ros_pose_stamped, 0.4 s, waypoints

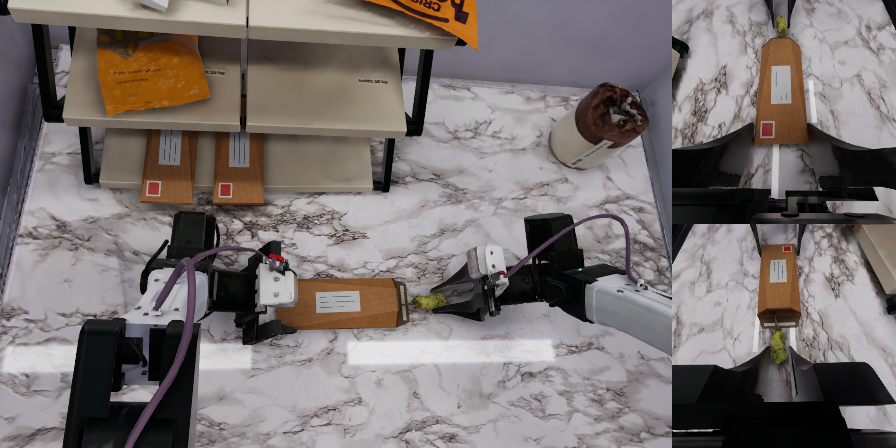R 337 -88 25, -2 92 -39, 100 2 0, 27. L 330 149 18, 1 -93 -37, -100 -1 0, 80. Camera 144 210 858, 35 -15 -92, -3 -99 15
right_pose: {position: {x: 0.3373, y: -0.0878, z: 0.0252}, orientation: {x: -0.586, y: -0.593, z: -0.386, w: 0.395}}
right_gripper: {position: 0.0275}
left_pose: {position: {x: 0.3301, y: 0.1492, z: 0.0183}, orientation: {x: 0.587, y: -0.582, z: 0.399, w: 0.396}}
left_gripper: {position: 0.0796}

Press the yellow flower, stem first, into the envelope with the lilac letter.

right_pose: {position: {x: 0.3345, y: -0.0872, z: 0.0209}, orientation: {x: -0.571, y: -0.591, z: -0.397, w: 0.408}}
right_gripper: {position: 0.0263}
left_pose: {position: {x: 0.3299, y: 0.1491, z: 0.0183}, orientation: {x: 0.587, y: -0.582, z: 0.399, w: 0.397}}
left_gripper: {position: 0.0669}
